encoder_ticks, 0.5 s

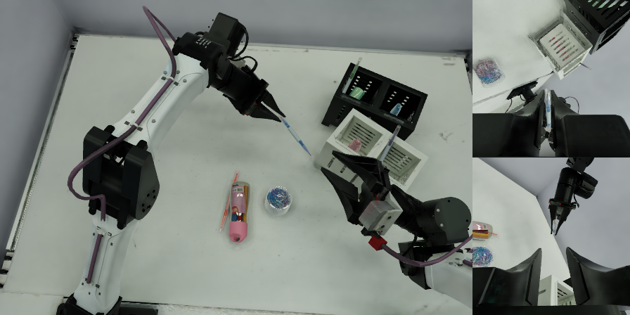R joints 11 80 16 75 -55 -40, 298 -118 211, 39 91 12, 56 -34 75, 37. L joints -23 135 128 -60 39 -66, 428 -16 168, 3 -70 -71, 57 -57 59, 8. Camera 20 51 845, 41 2 -91, 6 -100 1
2178,2955,2231,2905,1427,1590,37,1785,3586,3506,1360,2487,1292,8

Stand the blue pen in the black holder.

2178,2955,2231,2905,1427,1590,38,1785,3589,3509,1355,2484,1298,0
